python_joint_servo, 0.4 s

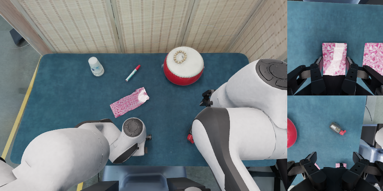R joints 0 -42 -1 -153 0 113 45, 338 -255 328, 4 1 -100, -100 1 -4, 85. L joints -20 14 -15 -156 13 169 87, 304 2 19, -1 -1 -100, 1 100 -1, 52. Camera 199 -34 879, 39 0 -92, -4 -100 -2
right.servo_j([-0.005, -0.727, -0.018, -2.664, 0.000, 1.976, 0.784])
right.gripper.move(0.085)
left.servo_j([-0.357, 0.240, -0.258, -2.721, 0.235, 2.951, 1.522])
left.gripper.move(0.052)

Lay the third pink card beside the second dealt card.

right.servo_j([-0.005, -0.731, -0.022, -2.686, -0.014, 1.994, 0.738])
left.servo_j([-0.360, 0.241, -0.255, -2.721, 0.237, 2.952, 1.520])
left.gripper.move(0.066)
